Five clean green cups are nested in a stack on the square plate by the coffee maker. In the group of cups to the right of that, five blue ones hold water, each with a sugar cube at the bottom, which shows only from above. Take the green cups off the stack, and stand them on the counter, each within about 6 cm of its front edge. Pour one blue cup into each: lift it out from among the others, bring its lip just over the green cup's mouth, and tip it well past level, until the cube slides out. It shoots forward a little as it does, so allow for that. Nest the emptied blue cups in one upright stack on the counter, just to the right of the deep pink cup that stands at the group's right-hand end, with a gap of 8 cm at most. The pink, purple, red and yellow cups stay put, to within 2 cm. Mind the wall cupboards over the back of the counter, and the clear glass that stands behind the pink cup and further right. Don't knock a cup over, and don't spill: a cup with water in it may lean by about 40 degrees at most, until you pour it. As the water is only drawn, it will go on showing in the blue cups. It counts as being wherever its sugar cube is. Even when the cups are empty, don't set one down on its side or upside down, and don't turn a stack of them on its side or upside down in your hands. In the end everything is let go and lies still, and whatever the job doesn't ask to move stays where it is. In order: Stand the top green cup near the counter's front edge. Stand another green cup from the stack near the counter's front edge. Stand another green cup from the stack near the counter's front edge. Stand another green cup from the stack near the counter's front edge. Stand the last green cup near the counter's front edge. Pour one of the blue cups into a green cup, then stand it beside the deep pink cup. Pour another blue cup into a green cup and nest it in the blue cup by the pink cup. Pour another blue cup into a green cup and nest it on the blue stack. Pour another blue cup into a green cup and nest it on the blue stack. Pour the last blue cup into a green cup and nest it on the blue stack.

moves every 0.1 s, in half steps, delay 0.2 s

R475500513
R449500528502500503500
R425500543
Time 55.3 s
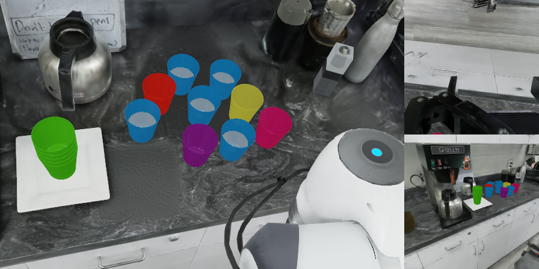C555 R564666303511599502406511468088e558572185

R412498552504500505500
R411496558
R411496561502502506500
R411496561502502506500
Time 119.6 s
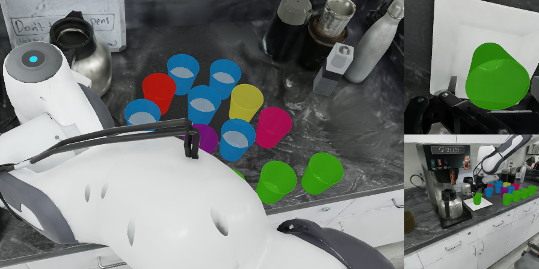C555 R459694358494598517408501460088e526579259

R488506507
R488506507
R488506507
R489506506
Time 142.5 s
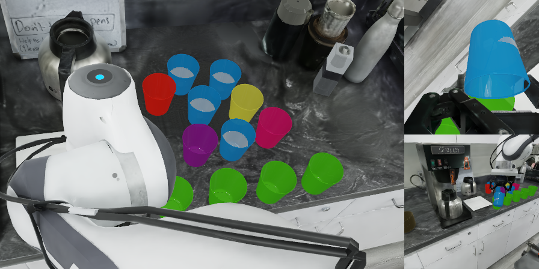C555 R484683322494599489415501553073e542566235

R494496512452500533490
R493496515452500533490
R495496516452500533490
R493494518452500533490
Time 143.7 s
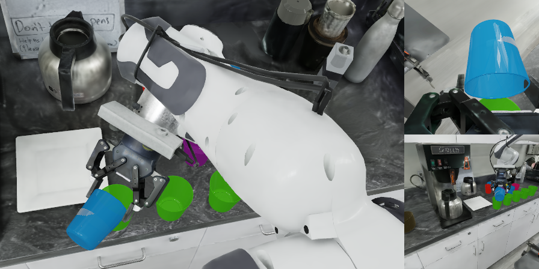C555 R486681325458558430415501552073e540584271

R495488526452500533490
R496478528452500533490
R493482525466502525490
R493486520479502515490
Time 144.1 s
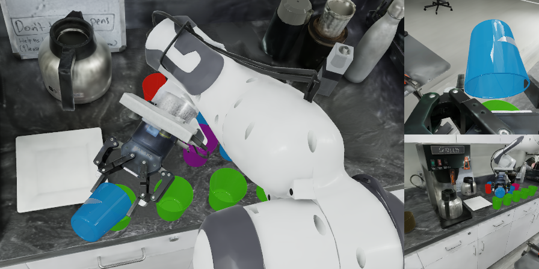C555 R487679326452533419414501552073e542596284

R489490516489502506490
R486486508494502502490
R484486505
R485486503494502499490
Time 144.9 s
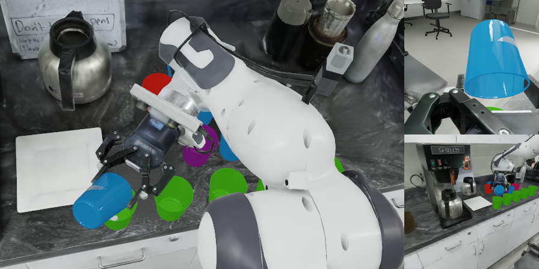C555 R487677329449519416415499552073e544605290

hold
hold
hold
hold
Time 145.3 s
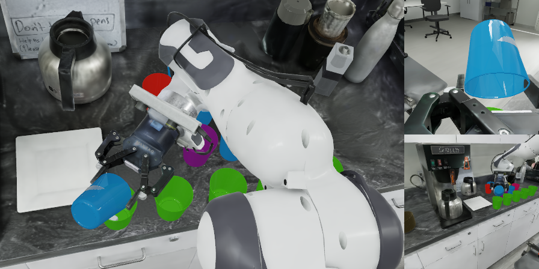C555 R486677329449518416415500552073e544606290

hold
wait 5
R500494500516500491490
R500490500529500481490
R500484500543500474490
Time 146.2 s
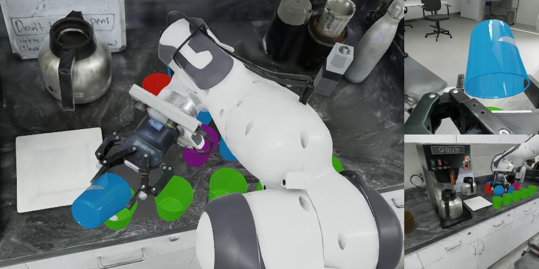C555 R487677329449519416415500552073e543605290

R504480495551500468490
R507478485554500465490
R511480482554500465490
R517482480554500465490
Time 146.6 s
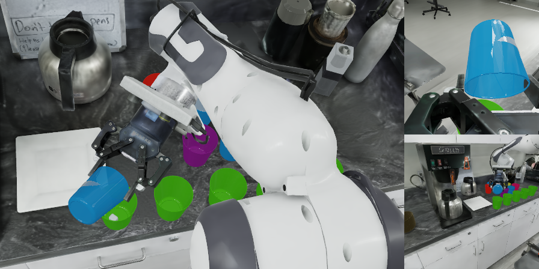C555 R485675332451537421415499552073e541598285

R520484480552502466490
R542480494552502466490
R565476507551502468490
R586484519549500469490
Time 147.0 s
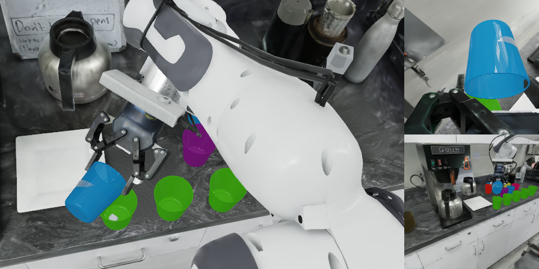C555 R485671333459562433415500552073e539585272

R597492528547500470490
R601506533547500470490
R598514535547498470490
R595516534547498470490
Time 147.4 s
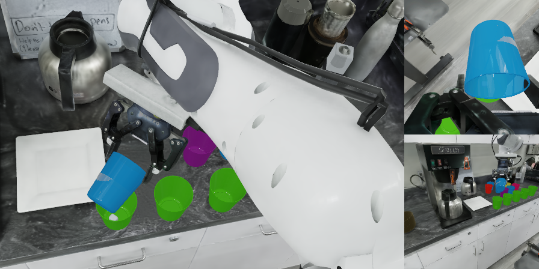C555 R495667338469581450415500553073e541577261

R592514534547496470490
R592510534547496470490
R593508536550494470490
R592506537550494470490
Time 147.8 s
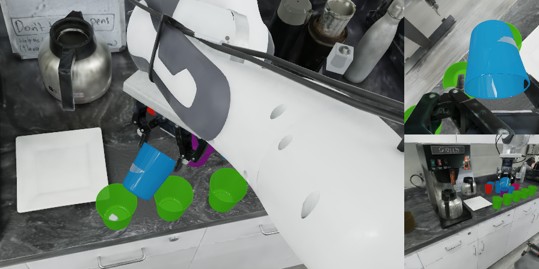C555 R509669346481593469416501554073e543572254

R590504535549494472490
R589504534547494470490
R588502535547494470490
R588502535547494470490
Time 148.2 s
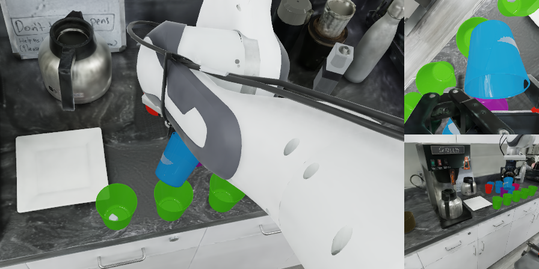C555 R522669354494599490416500554073e545569247

R585500534549492472490
R583498536549492472490
R583496536547490473490
R582496537546490471490
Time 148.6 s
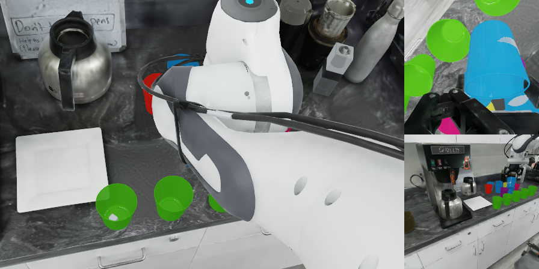C555 R536670362509599512416501555073e548568242

R579494536546490471490
R577494538547490473490
R572494537545488474490
R569494536539488479490
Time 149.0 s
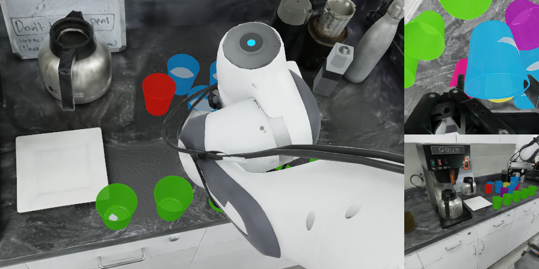C555 R550670370523592533417501555073e550567240

R564496537530486483490
R560500541519486489490
R559504546511486494490
R559504553505486496490
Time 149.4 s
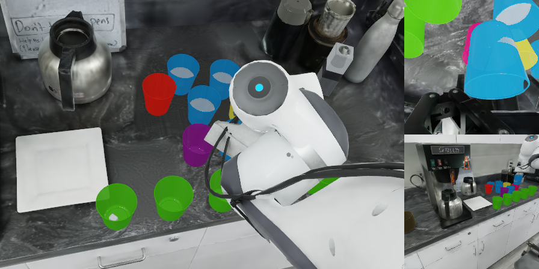C555 R564669376533581548417500556073e552567241

R562504561504484495490
R562504564502484496490
R563504565502482496490
R561504567500482497490
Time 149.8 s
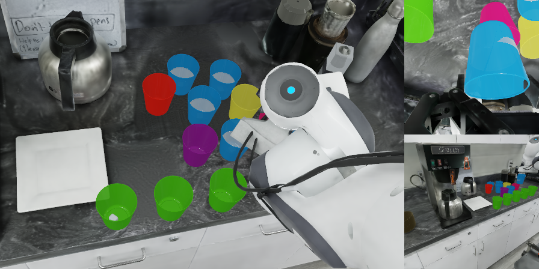C555 R577669381534579551418499557073e553568245

R563504568499482496490
R563508568501482494490
R563512568501482494490
R556530566502482496490
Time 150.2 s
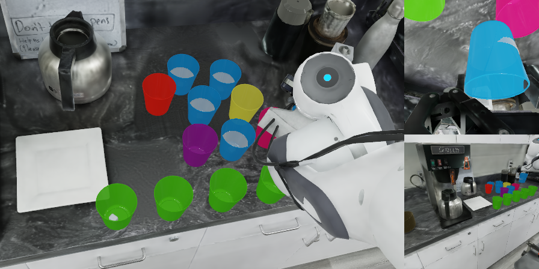C555 R589669388534580550418499557073e555571252

R552546564502482496490
R537568557502482496490
R525582551502484496490
R508586541502484496490
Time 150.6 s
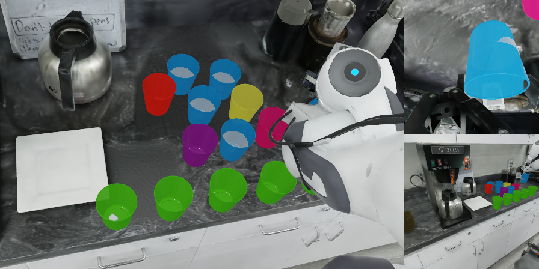C555 R601673394533580551417499556073e558575260

R498580534502484496490
R494566529502484496490
R489540526504486495490
R485530521504488495490
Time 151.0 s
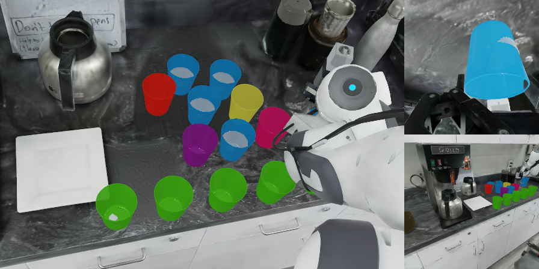C555 R605686397533580550416499555073e560581269

R481524519505488496490
R479524515503488498490
R479524515503488498490
R481522514503488498490
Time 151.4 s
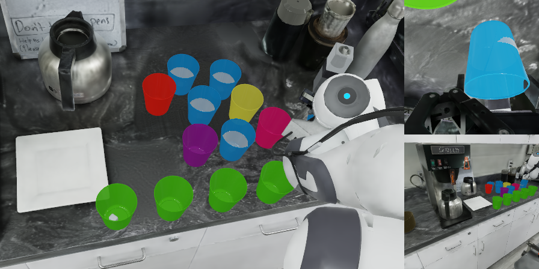C555 R606691398533580551416500554073e559584272

R482522513505488496490
R482520513505488496490
R479522513502488496490
R479516513502488496490
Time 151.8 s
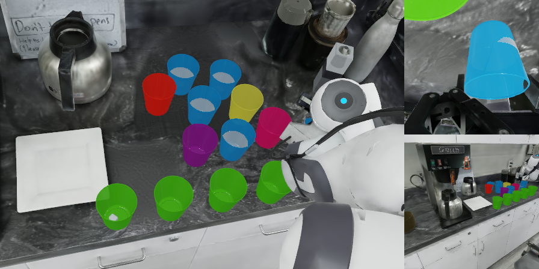C555 R606694398532580551416500554073e559586274

R479508513503488498490
R479504513503488498490
R481502511503488498490
R481500511503488498490
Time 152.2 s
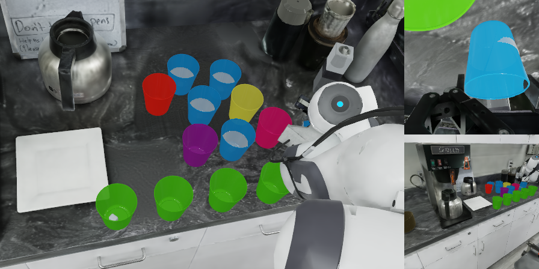C555 R606697399533580551416500554073e559587276

R480502510503488498490
R483502507503490498490
R488504504502494499490
R494502502
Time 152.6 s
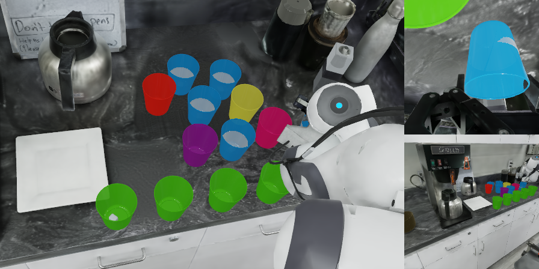C555 R604696399532579553414500552073e559587276

hold
hold
hold
R500498500500500500515
